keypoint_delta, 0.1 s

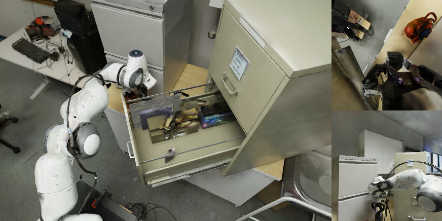R -130 958 776, 5 100 -1, -8 1 100, 52. Camera 1106, -1 81 59, 100 1 0

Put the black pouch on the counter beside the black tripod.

R504544502495500540508499461
